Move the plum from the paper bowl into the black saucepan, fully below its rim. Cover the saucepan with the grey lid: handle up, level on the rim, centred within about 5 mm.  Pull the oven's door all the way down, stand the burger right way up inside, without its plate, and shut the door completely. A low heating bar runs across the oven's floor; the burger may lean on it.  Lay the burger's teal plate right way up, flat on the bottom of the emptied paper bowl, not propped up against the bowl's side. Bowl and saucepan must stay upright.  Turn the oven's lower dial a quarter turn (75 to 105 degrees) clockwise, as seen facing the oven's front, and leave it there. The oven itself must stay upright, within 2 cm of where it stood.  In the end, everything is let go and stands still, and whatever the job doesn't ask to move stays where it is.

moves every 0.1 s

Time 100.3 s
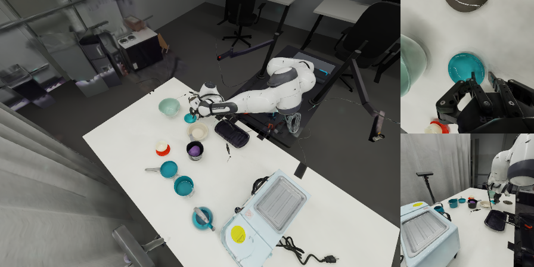C558 R490744434472596502595528485035e599628384

R493509504
R494509504
R494507504
R494506504
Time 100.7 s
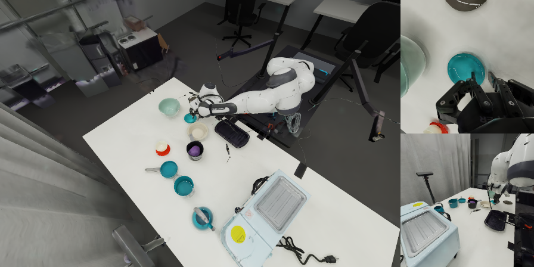C558 R489745434472596502595528485035e598629384

R494506504
R494505504
R495505504
R497504503
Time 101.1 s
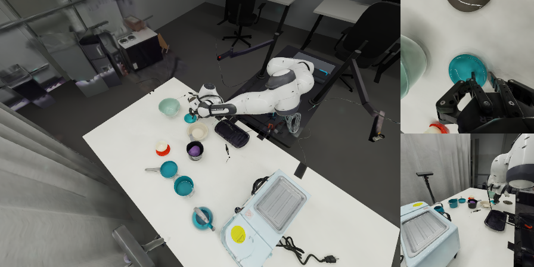C558 R488746435472596504595528486035e598630383

R498503501
R500503501
R501503501
R501503501
R501503501500500499465
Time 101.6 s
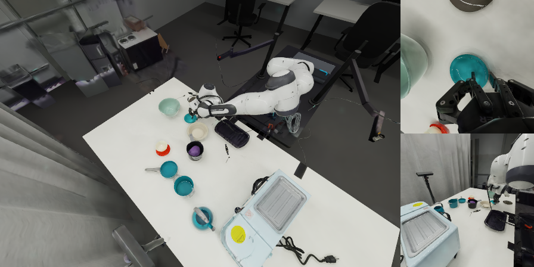C558 R488746435472596504595529486034e598631383

R502503500500500499464
R502503500500500499468
R503499499499500499477
R503498498499500499483
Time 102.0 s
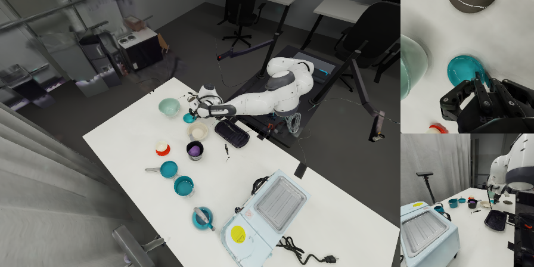C558 R487746436472596505595529487017e598632383

R503498498499500499483
R503498498499500499483
R503498498
R503498498
R503498498
R503498498
R503483498
R503467498
R505453494
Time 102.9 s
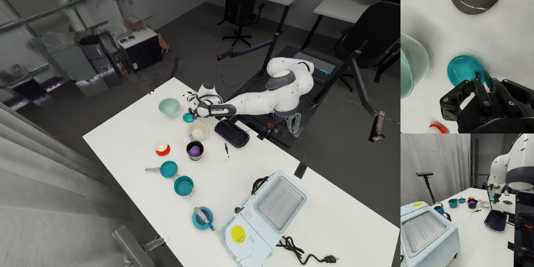C558 R487744436472596505595528488017e599631383

R509444488
R518454473497502497490
R526467461496502495490
R530479454497502493490
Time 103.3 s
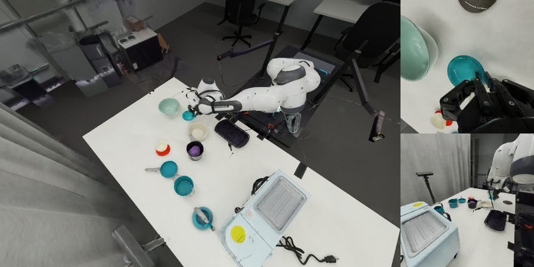C558 R488732429474597504596526488017e604625382

R526487464498502494490e528484495
R526489465498502495490
R525489465498503494490
R525488464499503494490
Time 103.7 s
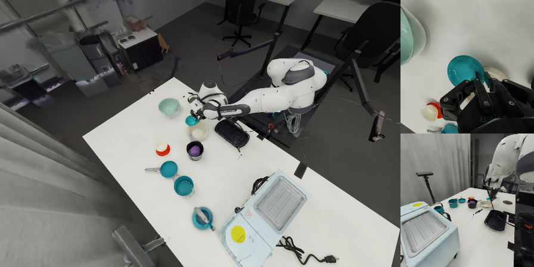C558 R495731418480598503597520488017e611623380

R521487469499503495490
R519487471498502496490
R517487474498502496490
R515488478498502496490
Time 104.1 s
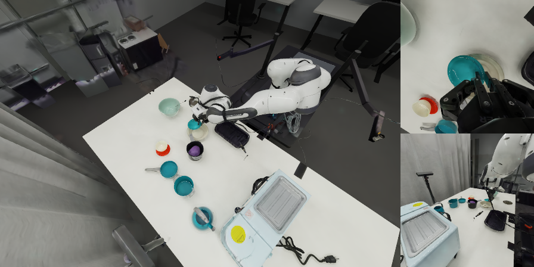C558 R499730409484599503598517488017e616622379

R513488480498502497490
R511489482498502497490
R510489484498502498490
R509489485498502498490
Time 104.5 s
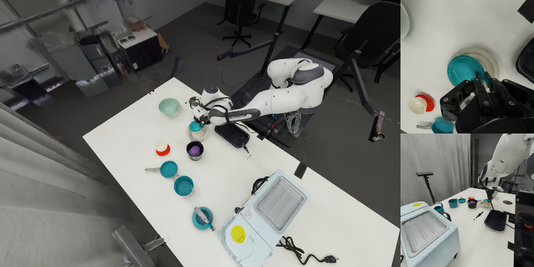C558 R502729405486599502598514488017e619621379

R508489486499502498490
R508490486499502498490
R507490486499502498490
R506490488498502498490
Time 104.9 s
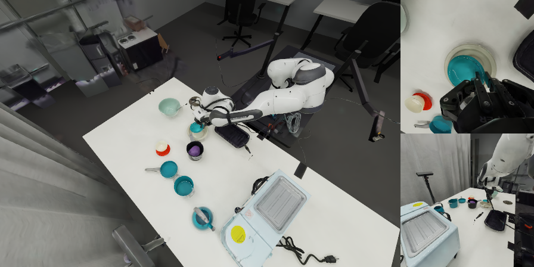C558 R503729403487599503598513488017e620620379

R504490491
R503490494
R503490495
R503491496
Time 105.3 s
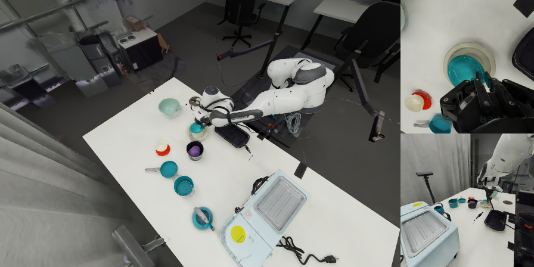C558 R503729402488599502598513488017e620620379

R503491496
R503492495
R503494496
R502497497
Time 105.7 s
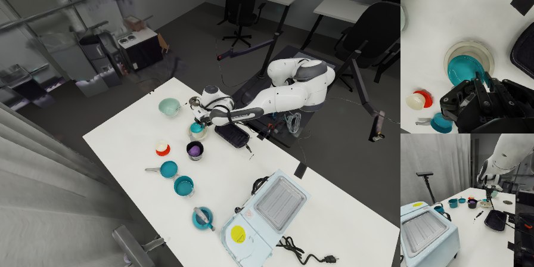C558 R504726401488599501598512486017e620618380

R502500500
R502502502
R502502503
R502502503
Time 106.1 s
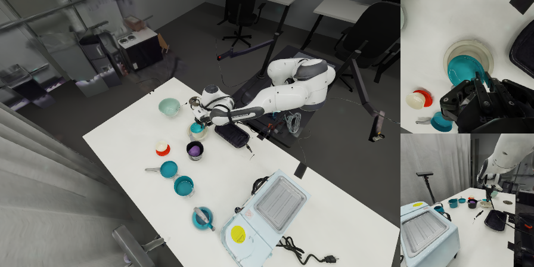C558 R504726400489599500598511486017e620617380

R501502502
R500502502
hold
hold
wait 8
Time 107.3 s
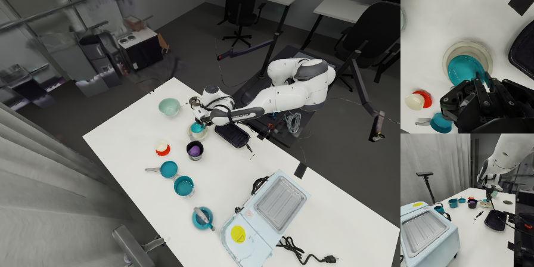C558 R505726401489599501598511486017e621617380

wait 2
R498500499
R499499498
R499499498
R499509498501500502490
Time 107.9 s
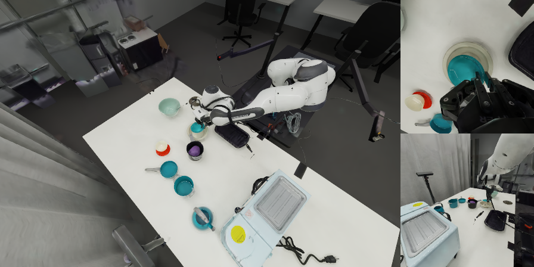C558 R504727401489599501598511486017e621618380

R499517499502500503490
R499523499502500503490
R500520501502500502490
R498518502
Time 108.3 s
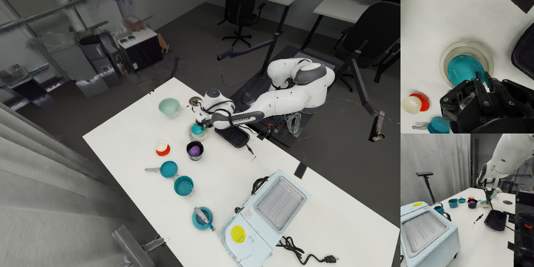C558 R505732401487599503598513486017e621620379

R496515502
R495513501
R494512500
R493512500
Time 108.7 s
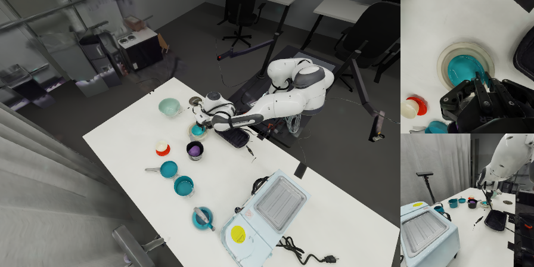C558 R505735401487599504598514486017e621623378

R493512500
R493512500
R493510500
R494507500
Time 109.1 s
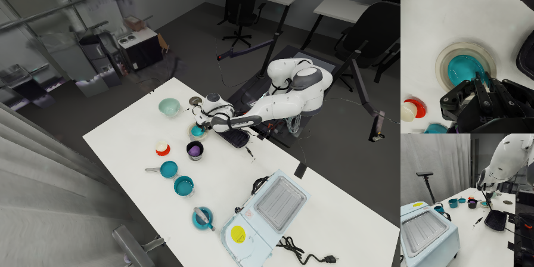C558 R505738401487599504598514485017e620624378

R494504500
R494503499
R495502499
R495502499
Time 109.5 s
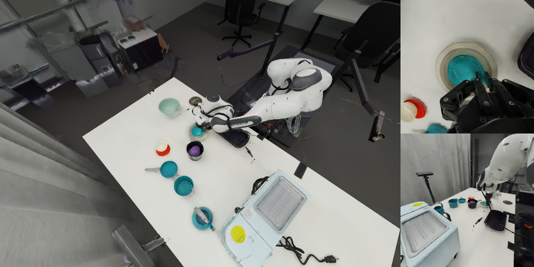C558 R505738401486599504598514486017e619625378

R496502500
R497501500
hold
hold
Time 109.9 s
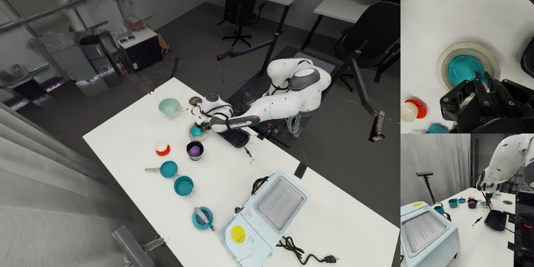C558 R503739401486599503598514486017e618625378

hold
hold
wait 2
R501500500500500500514
R501500500500500500507
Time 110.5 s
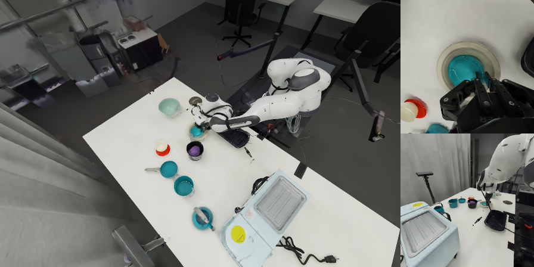C558 R503739401486599503598514486020e618625378

R501499500500500500507
hold
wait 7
R501491500
R501482500
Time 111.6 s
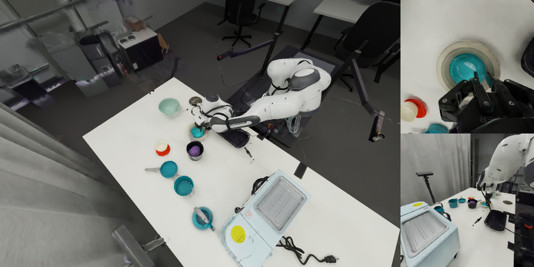C558 R503739401486599503598514486023e618625378

R502466501
R504453501
R507461501
R510474500499502497500
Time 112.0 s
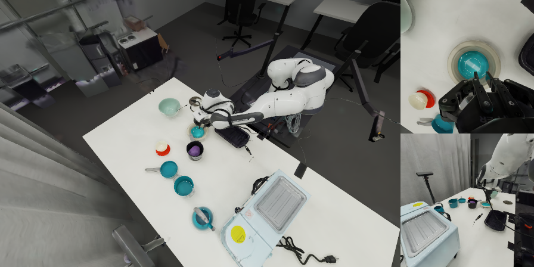C558 R501728401482598504598518488023e621622378

R512489500499502496500
R511497502499502496500
R510499502500502496500
R509499501500502496500
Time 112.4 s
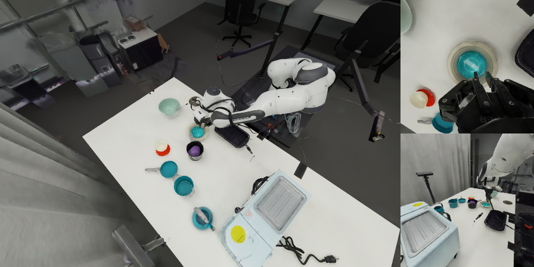C558 R502727401483599504598517488023e622620379

R507498500500502497500
R504497499
R502497499
R501497500
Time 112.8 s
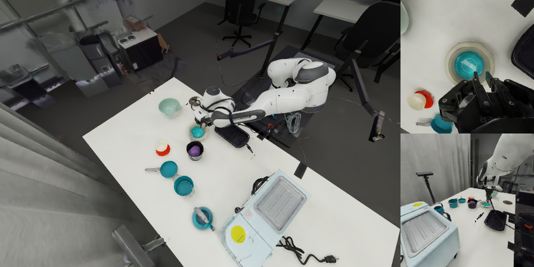C558 R504727401486599504598514486023e622619379

hold
hold
hold
hold
hold
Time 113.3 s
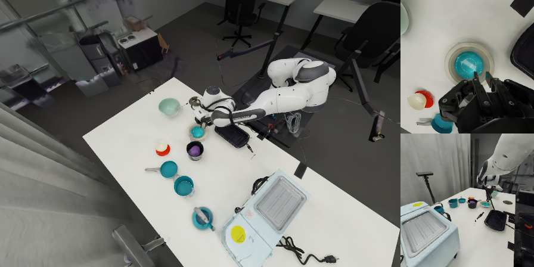C558 R504726401486599504598514486023e622618380

R489498510500502502516
R478496521501504504516
R467493530501506506513
R469495527501505506500
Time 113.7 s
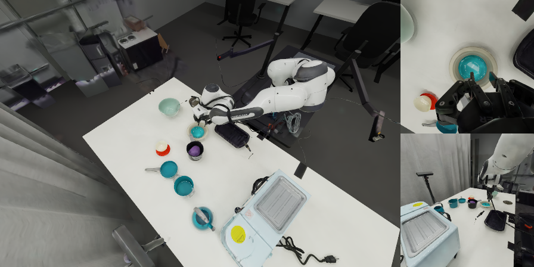C558 R501724406485599504597516482040e620618380

R464495528502506507500
R459496527502506508500
R454495529503506509500
R461497523502505507500
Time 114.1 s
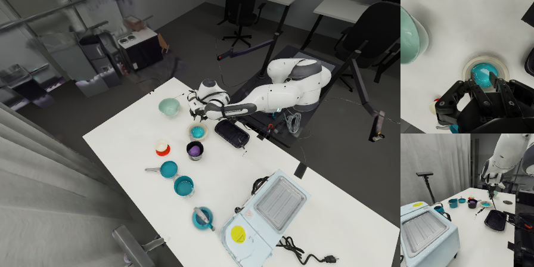C558 R493722414481598506595520477040e614618381

R459497525503505508500
R457497527503506508500
R453497531504507509500
R460499525503505508500
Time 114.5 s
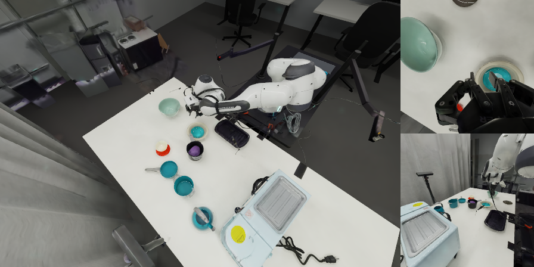C558 R486720421477597507593524472040e609620382

R458499527504505508500
R457499528504506508500
R453498532504506509500
R460500525504505508500
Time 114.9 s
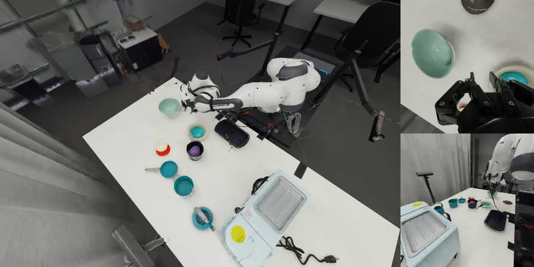C558 R478717428473596510590529467040e603622384

R459500527504505508500e474530503
R457500529504506508500
R454498532504507509500
R461501526504505507500
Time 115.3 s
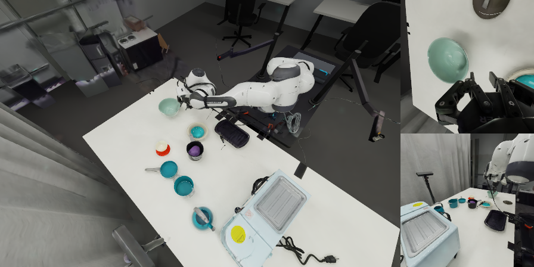C558 R468714437468594514585535461040e596626386

R466515520503503505500
R471526512503501504500
R475534507503500503500
R478534505503500502500
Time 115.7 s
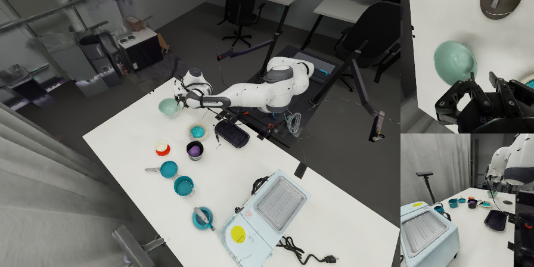C558 R463717441466593515584537459040e591629388

R480532505503499502500
R481528506502500503500
R481526505502500503500
R483524505502500503500
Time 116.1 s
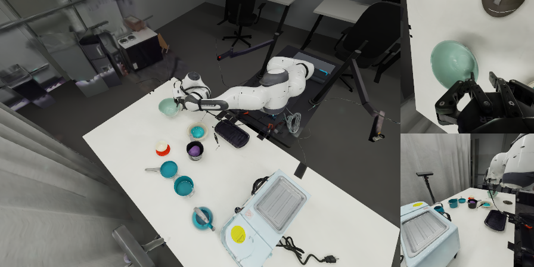C558 R461722441466593516584537460040e589633388

R484523505
R484522505
R485522505
R485522505
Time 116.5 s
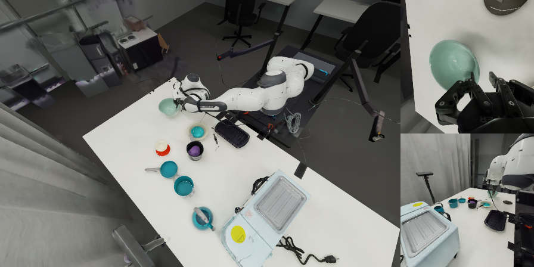C558 R459725442466593516584538460040e587635389

R486520505
R487518505
R488516504
R489514503
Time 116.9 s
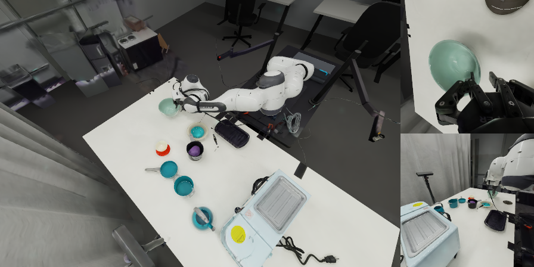C558 R458726442466593516583538460040e586637389

R490514503
R492513504
R494510504
R496505502
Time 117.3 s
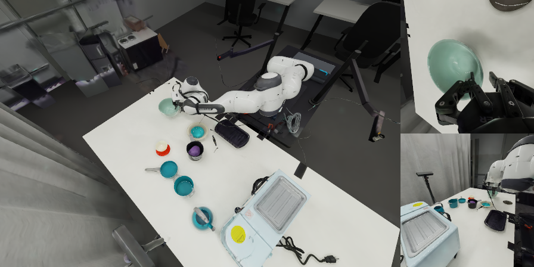C558 R457730443464592517583539460040e585639390

R498500500
R500497498
R501496498
R502496499
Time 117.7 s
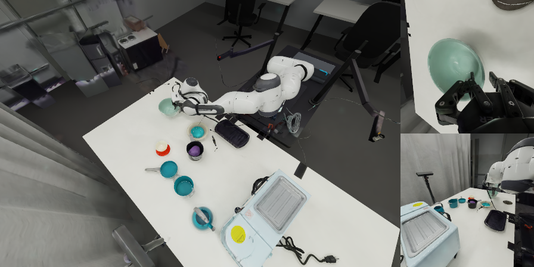C558 R456731443464592518583540461040e585641390

R502496499
R502497499
R502497499
R502497499
R503498499
R503498498
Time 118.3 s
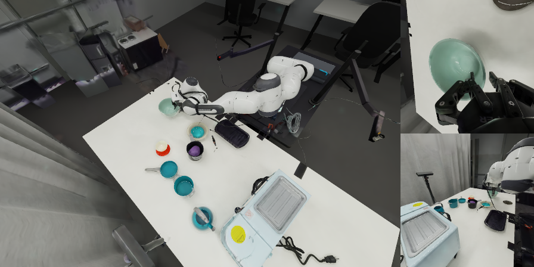C558 R455730443464591518583540461040e585640390

R503499499
R504500499
R504500500
R504501500
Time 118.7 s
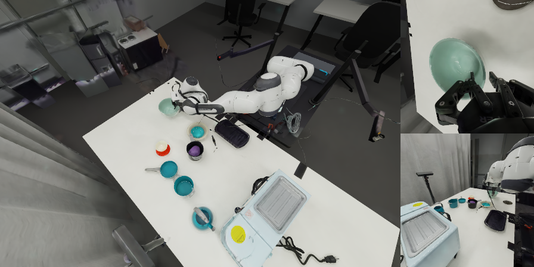C558 R455729443463591517582540460040e585640390

R503501500
R502501499
R502501499
hold
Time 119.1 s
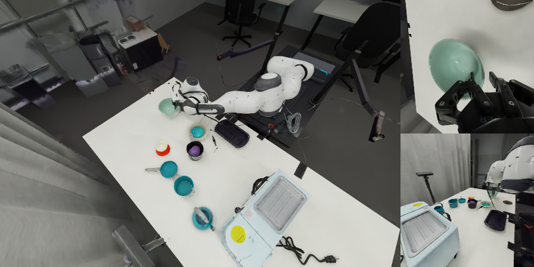C558 R456730443464592517582540460040e585640390

hold
hold
hold
hold
R500500500500499499461
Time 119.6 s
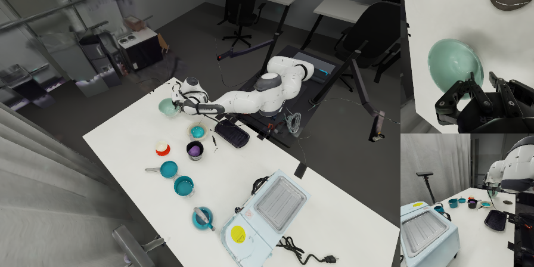C558 R456730443464592517583540460038e585640390

R501500500500499499461
R501500500500499500464
R501499500500499500473
R502499500500499500482
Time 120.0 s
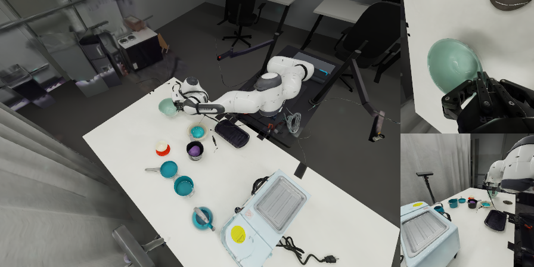C558 R457730443464592517583539460007e585639390

R503498499500500500492
R505498497
R507497495
R508497494
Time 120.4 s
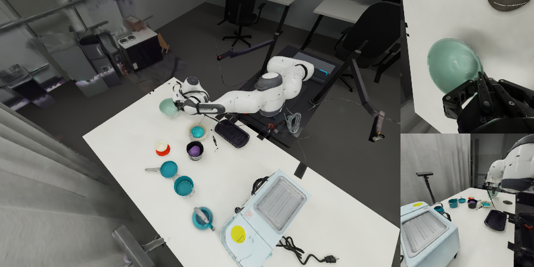C558 R458730442465592516583539460004e586639389

R509497494
R509497495
R507497497
R505498498
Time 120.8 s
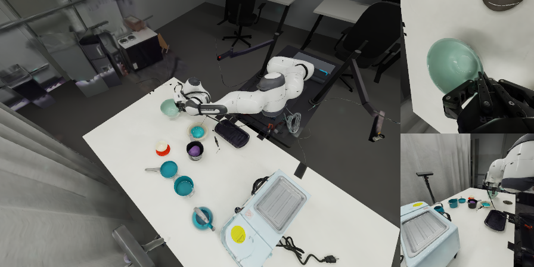C558 R460730440465592516583538460004e588638388

R503498499
R501498500
R500498501
R499498501
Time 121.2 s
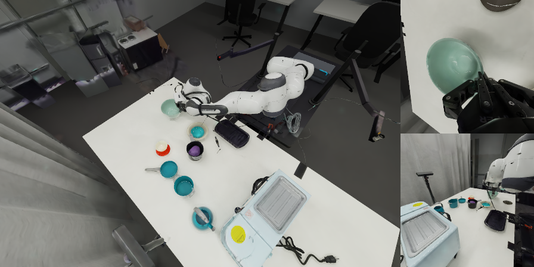C558 R461730440466592516583538460004e589638387

R499498501
R499498501
R499498501
R498498501
R498498500
R498498500
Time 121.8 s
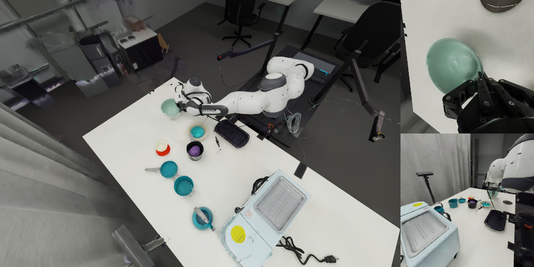C558 R461729440465592517583539460004e589638387

hold
hold
hold
hold
R499500500500500500536
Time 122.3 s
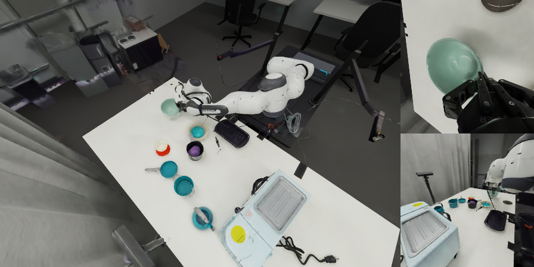C558 R461729440464592517583539460005e589638387

R500500500500500500536
R500500500500500500533
R500501500500500500524
R500501500500499500515
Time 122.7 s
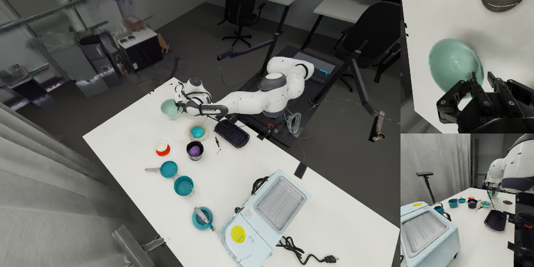C558 R461729440464592517583540460036e589638387

R500501500500499500507
hold
hold
hold
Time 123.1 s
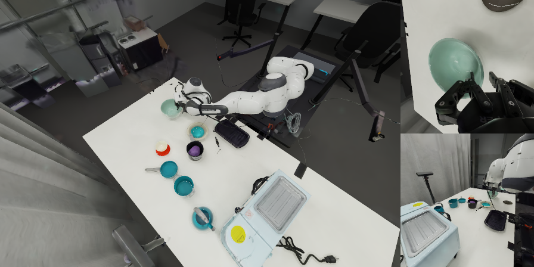C558 R461729440464592516583540461040e589638387

hold
hold
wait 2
R510483501499501499500
R520465502499502498500
